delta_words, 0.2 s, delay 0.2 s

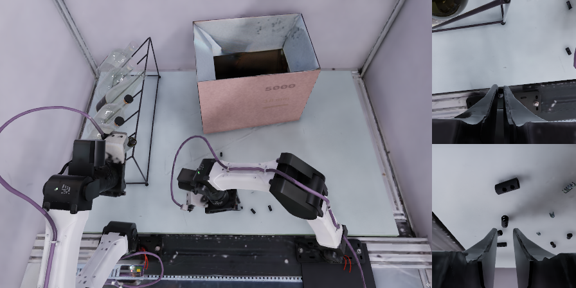R 40 926 317, 20 98 0, -3 0 100, 19. L -280 746 319, 8 83 56, 99 0 -14, 6. Camera 954, -2 86 51, 100 3 0

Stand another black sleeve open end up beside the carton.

R right 1 down 16 tipaway 0 open 1 L right 0 close 6
